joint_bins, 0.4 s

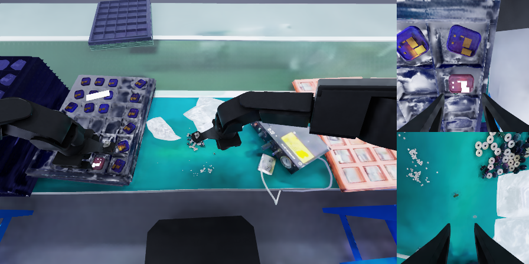R joints -56 23 94 -80 -45 33 65, 487 -78 53, 1 -1 -100, 99 17 1, 31. L joints 63 -61 -98 97 37 -45 -47, 426 324 111, -2 0 -100, -99 11 2, 49. Torso joints 11. Base. Camera 221 22 603, 50 -3 -87, -5 -100 1

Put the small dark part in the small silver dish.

137 121 124 131 133 126 132 82 129 127 129 129 128 128 128 128 128 128 128 128
